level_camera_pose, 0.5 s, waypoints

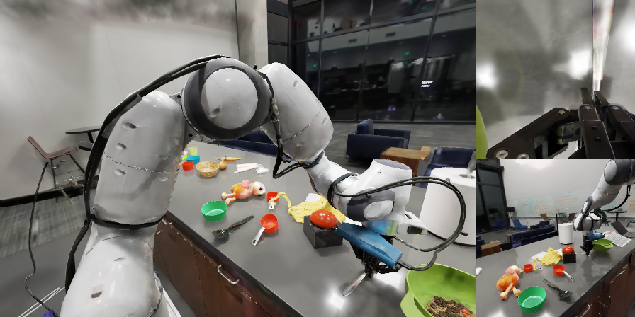R 346 528 418, 0 100 0, -51 0 86, 7. Camera 543, -3 33 94, 100 8 0
R586632354500600500449500586007

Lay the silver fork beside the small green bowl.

R586632354500600500449500586000
